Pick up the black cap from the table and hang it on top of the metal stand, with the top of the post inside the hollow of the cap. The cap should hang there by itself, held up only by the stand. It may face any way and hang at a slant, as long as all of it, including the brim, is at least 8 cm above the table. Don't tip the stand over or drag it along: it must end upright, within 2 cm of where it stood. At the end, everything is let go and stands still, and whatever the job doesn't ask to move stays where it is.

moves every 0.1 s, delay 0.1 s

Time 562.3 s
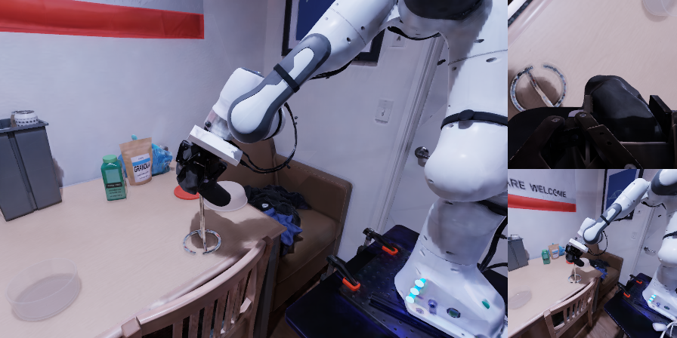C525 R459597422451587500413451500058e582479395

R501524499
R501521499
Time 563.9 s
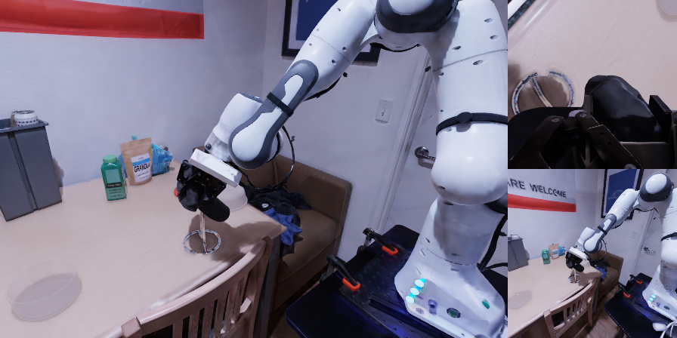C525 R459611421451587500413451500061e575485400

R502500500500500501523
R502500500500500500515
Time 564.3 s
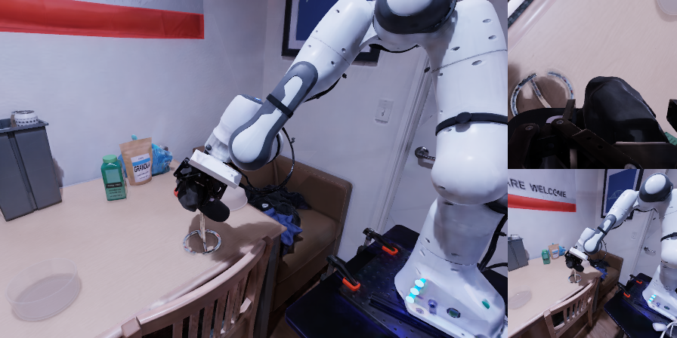C525 R459611421450587500413450500088e574486400

R502499500
R502499500
R502499500
R501498500
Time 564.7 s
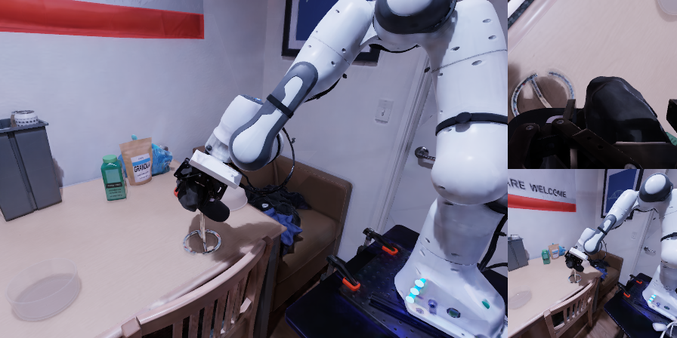C525 R459611421450587500413450501087e574486400

R501498499
R501498499
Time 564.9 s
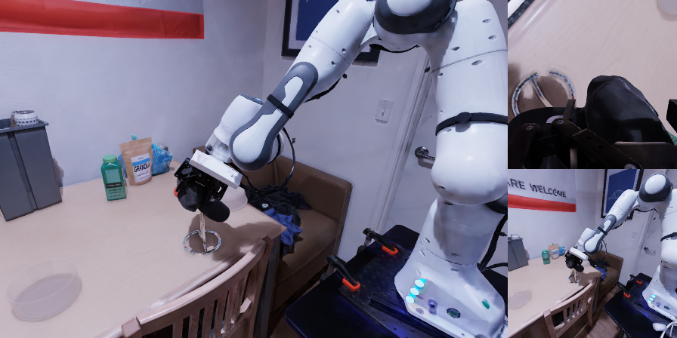C525 R459611422450587500413450501087e574486400

R506489496
R512481494
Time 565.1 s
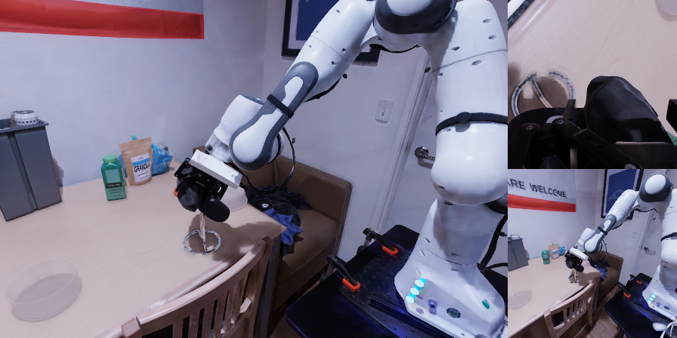C525 R459611421450586500414450501087e575485400

R520470492
R526463491
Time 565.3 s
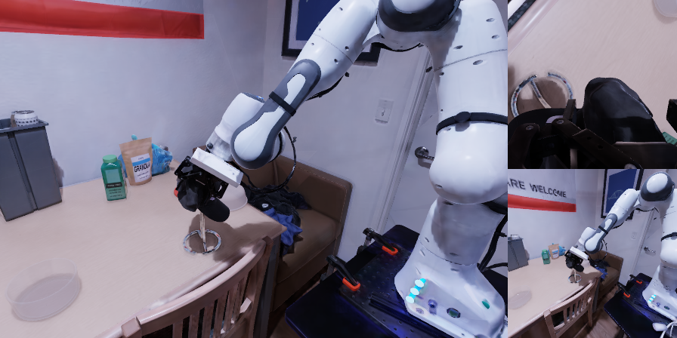C525 R460609420449586500414449501087e577484400

R529457490
R530454489501499497500
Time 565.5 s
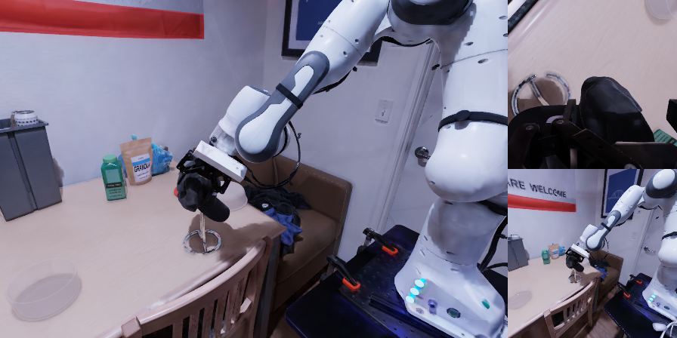C525 R462603419447585500415447501087e581481398

R528452490501499497500
R526451491502499496500
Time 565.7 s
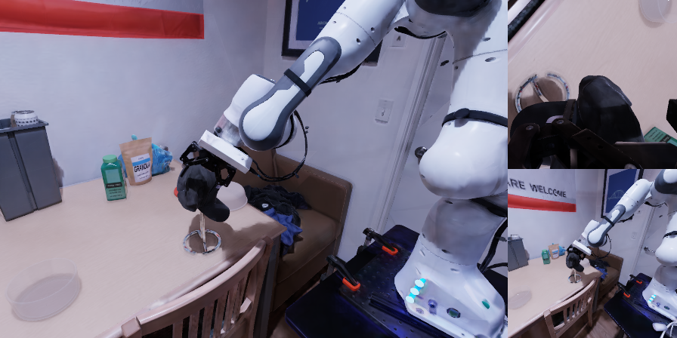C525 R464598417447585499415447501087e586478396

R522458493502500496500
R519468496503500496500
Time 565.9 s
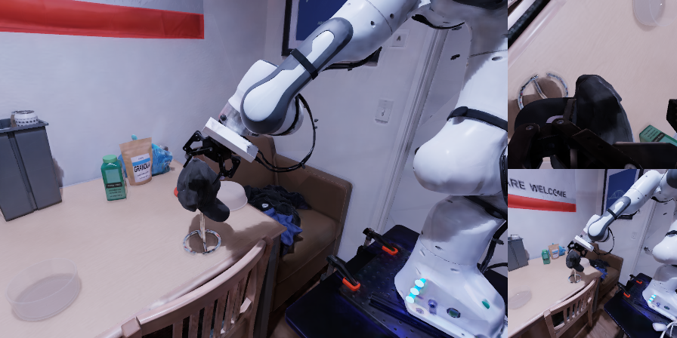C525 R468588415447585498415447502087e592473388

R514480497503499496500
R508489498503499497500
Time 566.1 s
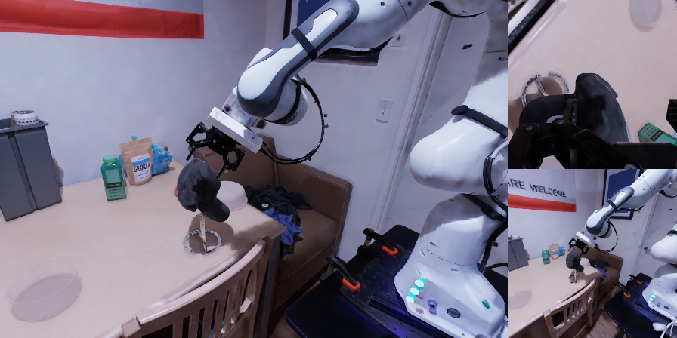C525 R471583415448585498415448502087e594470378

R501490499503499498500
R497491499
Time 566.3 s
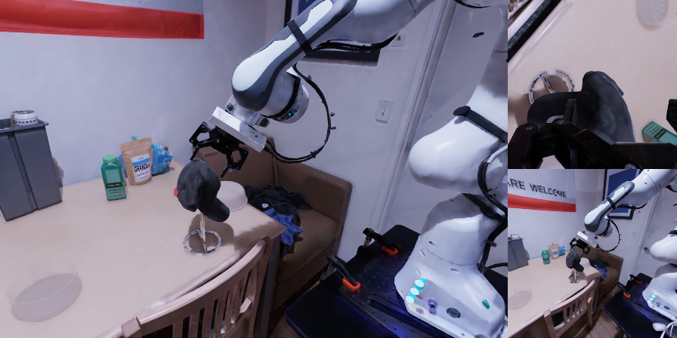C525 R473583414450586500414450501087e593470370

R495492499
R494492499
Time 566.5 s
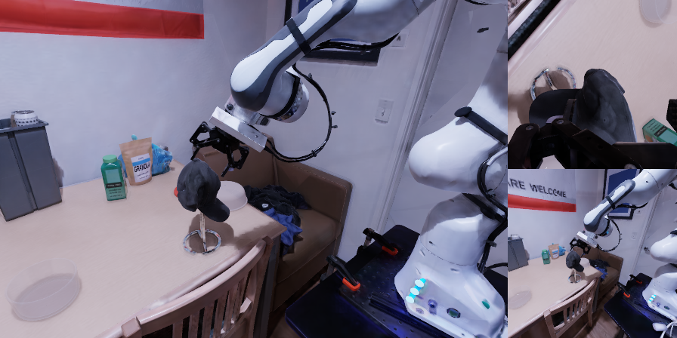C525 R473583415451587502413451500087e592470367

R494492498
R493492498
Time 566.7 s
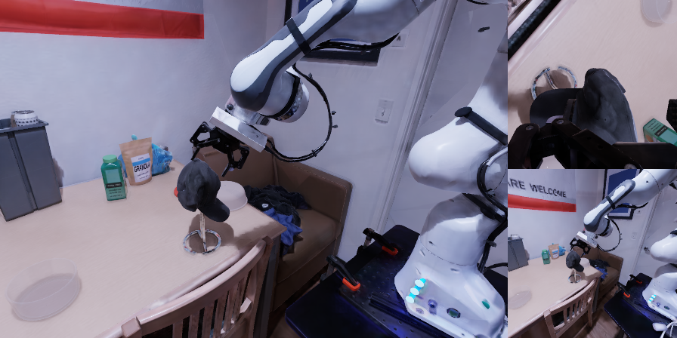C525 R473583415451587502413451500087e592470366

R494492499
R496495499
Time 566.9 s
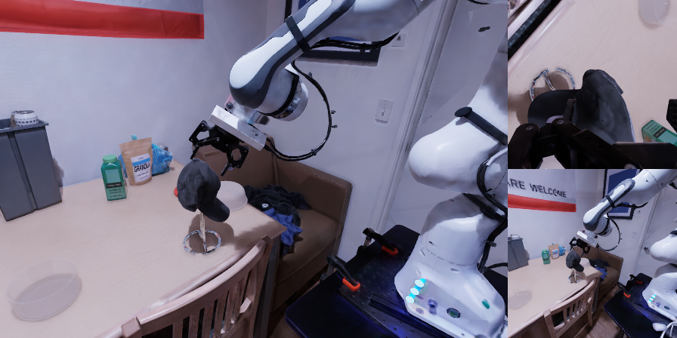C525 R472582414450587501413450500087e592470366

R498497500
hold
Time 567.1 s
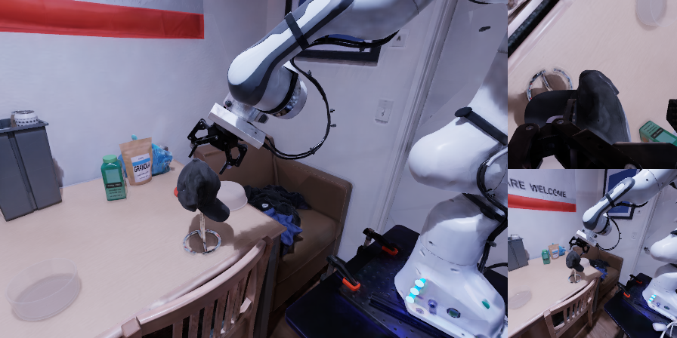C525 R472581414450586500414450500087e592470366

hold
hold
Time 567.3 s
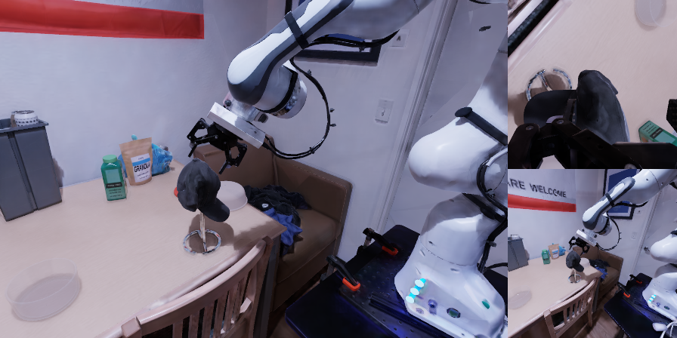C525 R472581414450586500414450500087e592470365

hold
hold
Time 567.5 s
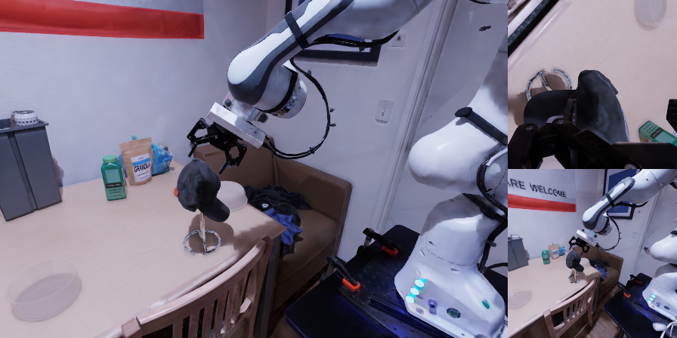C525 R472581414450586500414450500087e592470365

hold
hold
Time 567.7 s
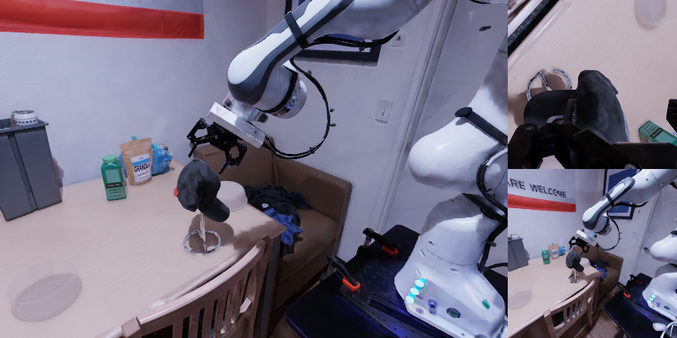C525 R472581414450586500414450500087e592470365

hold
hold
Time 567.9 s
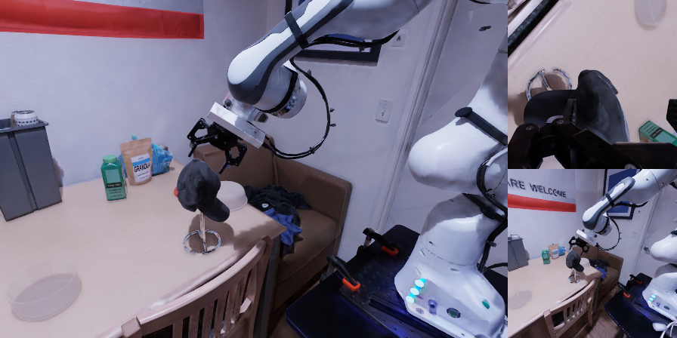C525 R472581414450586500414450500087e592470365

hold
hold
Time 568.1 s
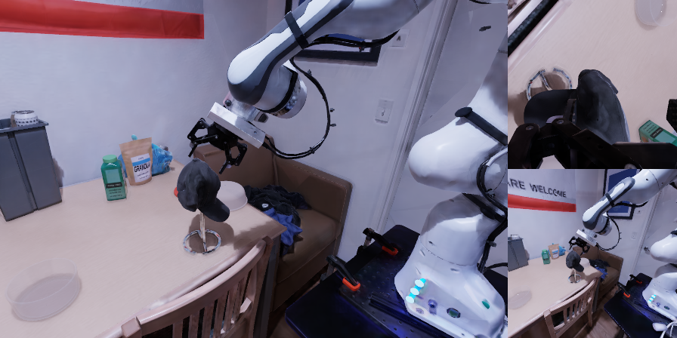C525 R472580414450586500414450500087e592470365

hold
hold
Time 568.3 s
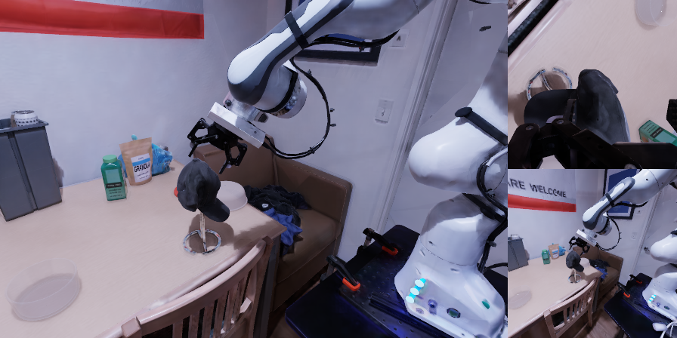C525 R472580414450586500414450500087e592470365

done
